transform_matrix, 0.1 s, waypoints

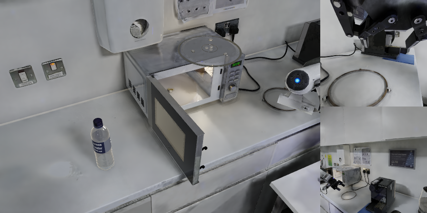R 354 34 132, 43 -72 -55, -86 -51 0, 87. Camera -357 1013 877, 71 -31 -63, -40 -92 -1
matrix: 0.282 -0.857 0.431 0.354 -0.467 -0.515 -0.719 0.034 0.838 0.001 -0.545 0.132; gripper: 0.087

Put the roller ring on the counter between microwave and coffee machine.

matrix: 0.281 -0.860 0.425 0.355 -0.471 -0.510 -0.720 0.033 0.836 0.002 -0.549 0.130
